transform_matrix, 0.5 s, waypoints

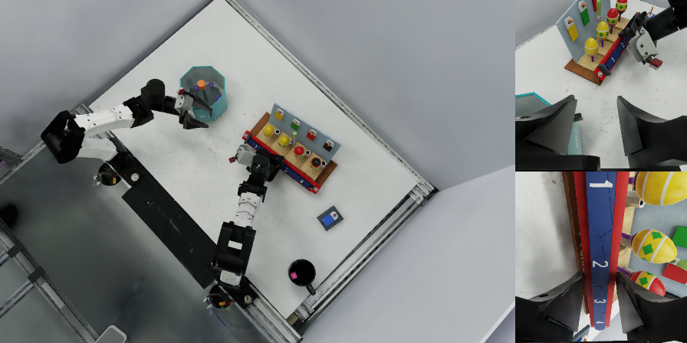R 414 -114 62, 66 30 -69, 70 9 71, 40. L 328 150 184, 58 -79 -19, -81 -59 0, 57. Camera 116 -321 1487, 15 16 -98, 72 -70 0
right matrix: -0.274 0.701 0.658 0.414 0.950 0.089 0.301 -0.114 0.152 0.708 -0.690 0.062; gripper: 0.040
left matrix: 0.113 -0.807 0.579 0.328 -0.151 -0.590 -0.793 0.150 0.982 0.002 -0.188 0.184; gripper: 0.057

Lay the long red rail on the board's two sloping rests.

right matrix: -0.274 0.701 0.658 0.415 0.950 0.089 0.300 -0.114 0.152 0.707 -0.690 0.061; gripper: 0.054
left matrix: 0.111 -0.807 0.581 0.328 -0.150 -0.591 -0.792 0.150 0.982 0.001 -0.187 0.184; gripper: 0.058
